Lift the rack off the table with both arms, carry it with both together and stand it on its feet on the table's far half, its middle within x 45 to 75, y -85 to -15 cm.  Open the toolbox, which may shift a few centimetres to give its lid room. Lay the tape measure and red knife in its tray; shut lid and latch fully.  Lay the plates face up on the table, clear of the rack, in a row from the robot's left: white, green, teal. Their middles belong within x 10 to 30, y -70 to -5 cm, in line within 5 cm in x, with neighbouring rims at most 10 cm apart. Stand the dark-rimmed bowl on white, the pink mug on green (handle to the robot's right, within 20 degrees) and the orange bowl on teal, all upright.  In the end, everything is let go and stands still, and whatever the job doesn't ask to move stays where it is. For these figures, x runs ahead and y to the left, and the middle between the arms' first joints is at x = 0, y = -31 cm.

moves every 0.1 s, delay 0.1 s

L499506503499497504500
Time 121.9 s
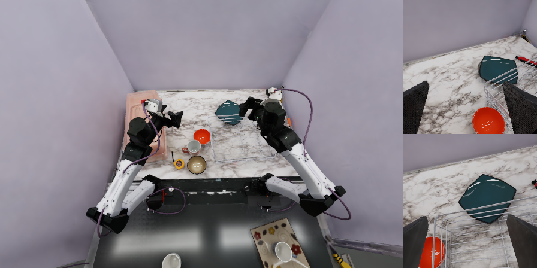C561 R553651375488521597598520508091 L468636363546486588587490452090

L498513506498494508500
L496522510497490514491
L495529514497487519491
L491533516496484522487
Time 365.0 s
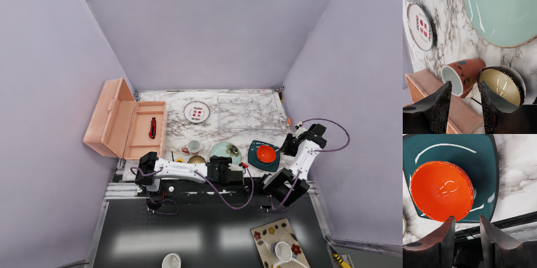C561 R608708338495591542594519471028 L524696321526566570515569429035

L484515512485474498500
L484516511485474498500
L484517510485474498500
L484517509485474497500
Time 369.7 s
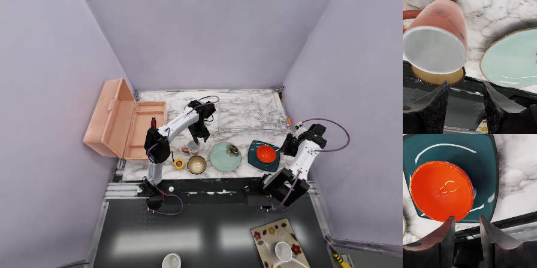C561 R608708338495591542594519471028 L496706356497600503592502540041

L501498502
L500505502
L499513502
L499521501
L498527500
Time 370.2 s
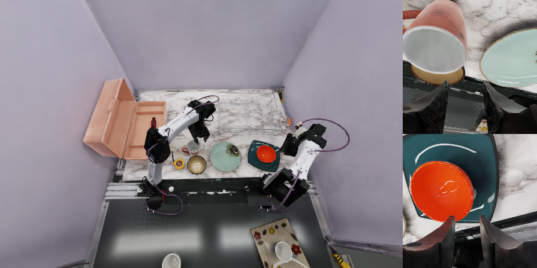C561 R608708338495591542594519471028 L496707356496600502591503540041

L500526501
L501523503
L502516503
L502514503
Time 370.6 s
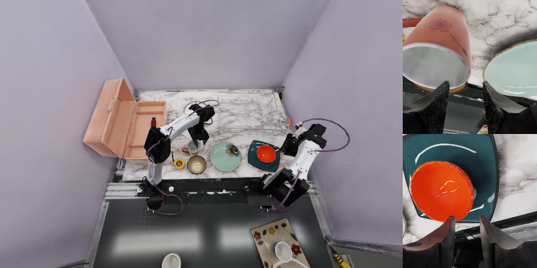C561 R608708338495591542594519471028 L495714356495600501591504540041

L501513502
L501513501
L500512500
L500511501
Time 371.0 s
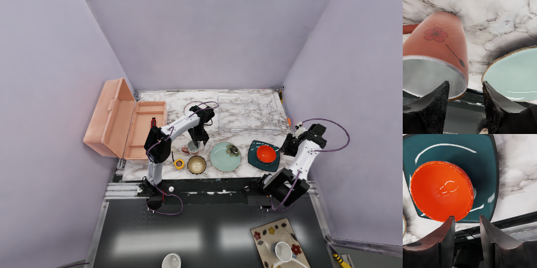C561 R608708338495591542594519471028 L496717356496600502591503540041

L500512500
L499513499
L499511499
L500508500
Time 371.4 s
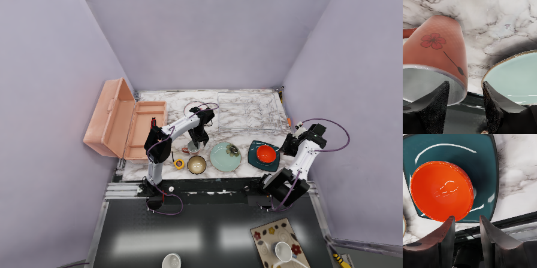C561 R608708338495591542594519471028 L496719356496600502591503540041

L500506500
L499505500
L499505499
L498505498
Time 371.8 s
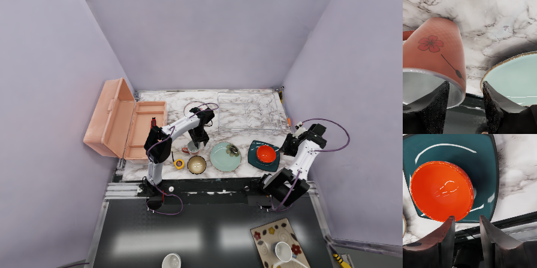C561 R608708338495591542594519471028 L496719357496600503591502540041

L498504499
hold
L501498501
L501497501
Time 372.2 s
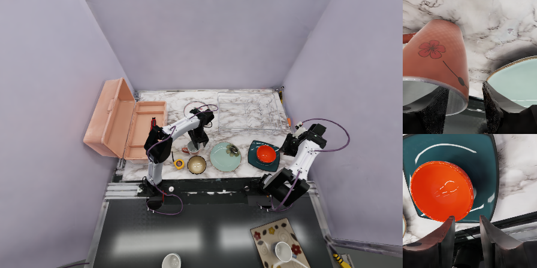C561 R608708338495591542594519471028 L496721356496600502592503540041

L500496500
L500496499
L499497499
L499497499
L499497499
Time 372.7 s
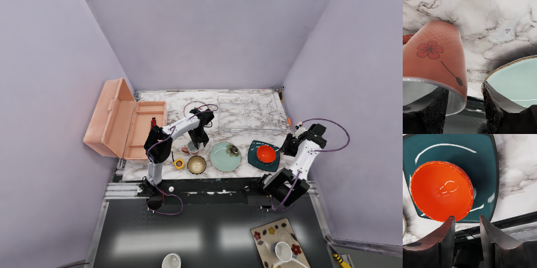C561 R608708338495591542594519471028 L496721357497600503592502540041

hold
hold
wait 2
L500502500500500501495
L501503500500500501495
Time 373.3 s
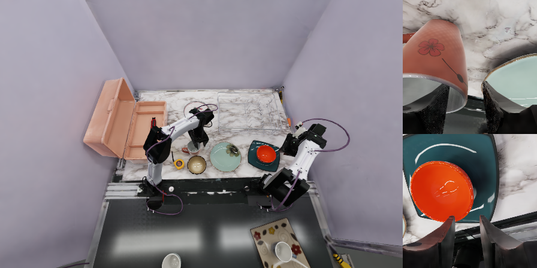C561 R608708338495591542594519471028 L496720357497600503592501540041

L501504501500500501486
L501505501500500501489
L500505500500500501482
L500505500500500501489
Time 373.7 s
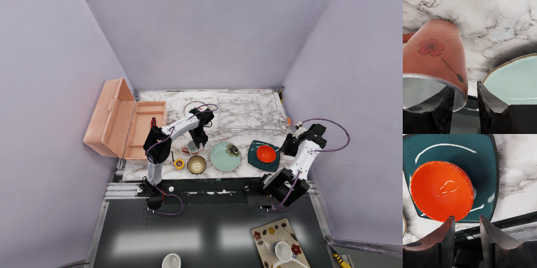C561 R608708338495591542594519471028 L496720357497600503592501540024

L500505500500500501492
L500504500
L501503501
L501503501
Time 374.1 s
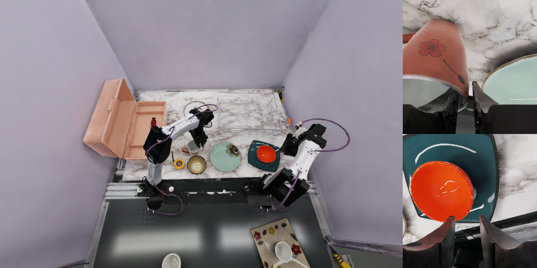C561 R608708338495591542594519471028 L496721356497600503592502540017

L501502501500500501483
L501502500500500501483
L501502500500500500491
L501502500500500500492
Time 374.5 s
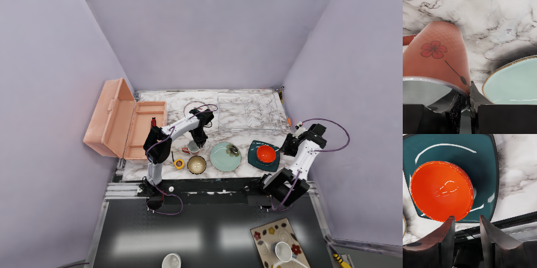C561 R608708338495591542594519471028 L495721357496600503592502540009

L500502501500499500492
L501502500
L501502500
L501502500
L500502501
L500502501
L500502501
hold
L500502500
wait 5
L500495502
L500489504
L500482504
L501475505
L501468505
L498464502
L496460498498503502492
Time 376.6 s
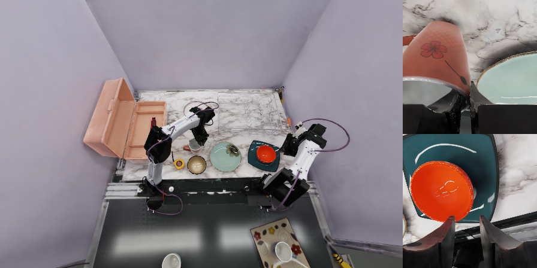C561 R608708338495591542594519471028 L498717359498600506592499540009

L494459495497506503492
L496467493497514503492
L497477489496521503492
L497485486496527504492
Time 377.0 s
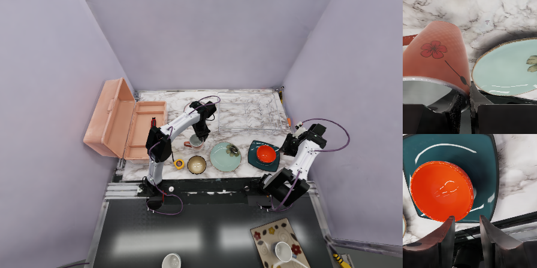C561 R608708338495591542594519471028 L499709361499600508593498536009

L499489486497531504492
L503488486498533503492
L504486487499533502492
L504485489499533502492
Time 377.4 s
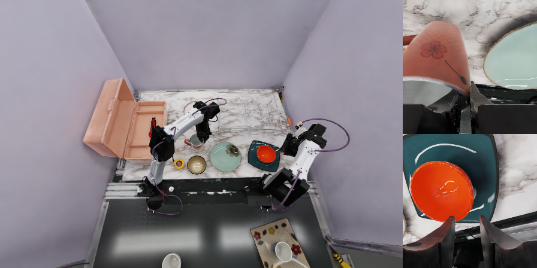C561 R608708338495591542594519471028 L503710359499600506600501509009

L502485490500533502492
L501486490500533502492
L501486489500533502492
L502486490500533501492
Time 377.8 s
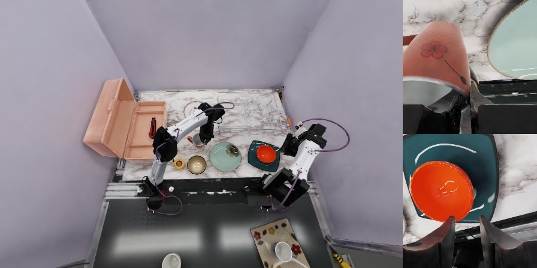C561 R608708338495591542594519471028 L506709357500600507599501485009

L503486491500533501492
L504486491501533501492
L504486492501533501492
L504486492501534501492
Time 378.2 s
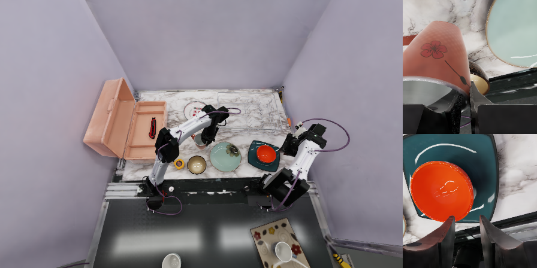C561 R608708338495591542594519471028 L510709354502600507591501458009

L505486493501533501492
L505487493501533501492
L505487493502533501492
L505487493502533501492
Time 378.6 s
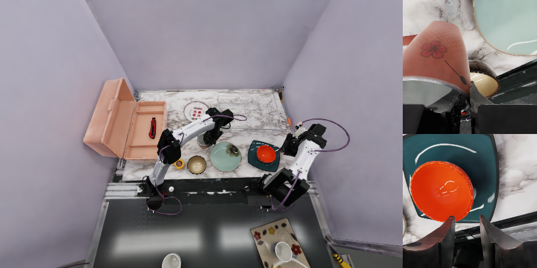C561 R608708338495591542594519471028 L514709350504600507575502434009

L505486494502533501492
L506486495502533501492
L507486496502533500492
L507486496502534500492
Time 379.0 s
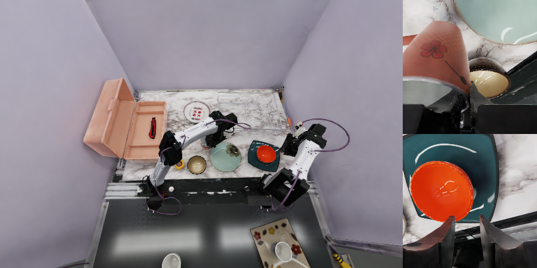C561 R608708338495591542594519471028 L517709346505600506554503416009

L507486496502534500492
L508486496502534500492
L508486496502533500492
L509486496502533501492
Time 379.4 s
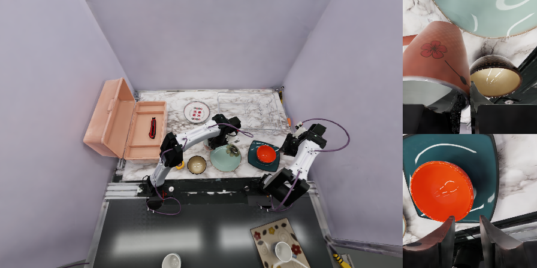C561 R608708338495591542594519471028 L519709343505600505528503404009

L509486497502533500492
L510486497502533500492
L509486496501533500492
L509486497501533500492
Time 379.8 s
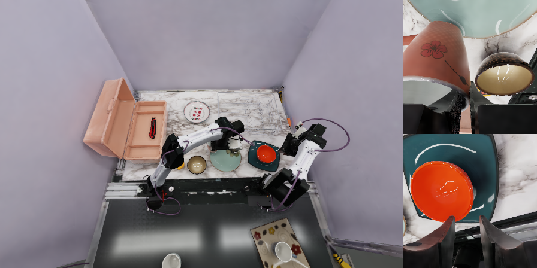C561 R608708338495591542594519471028 L522709340505600503500503400009

L509486498501534500492
L510486499501534500492
L510486499501534500492
L511486499501534500492
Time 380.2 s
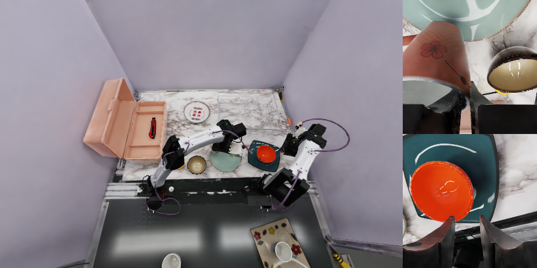C561 R608708338495591542594519471028 L523710337505600502472503404009

L511486498501534499492
L512486498501534499492
L512485498500534498492
L511486497500534499492
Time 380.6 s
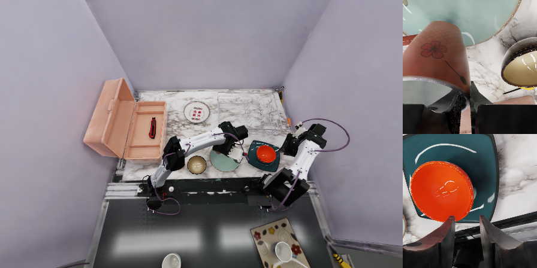C561 R608708338495591542594519471028 L525710336504600501446503416009

L511486497500534498492
L512486495500534498492
L512486494500534498492
L512486492500533498492
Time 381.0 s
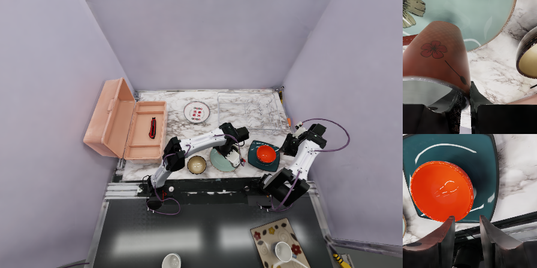C561 R608708338495591542594519471028 L526710335503600500425502434009

L511486491499533498492
L509492491499528498492
L507498492498523499492
L505505493497516500492
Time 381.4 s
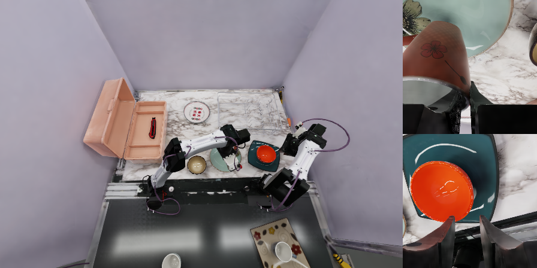C561 R608708338495591542594519471028 L527711334501600499411500455009

L505505494497511500492
L506502495497508499492
L505505494497506500492
L504507494496505500492
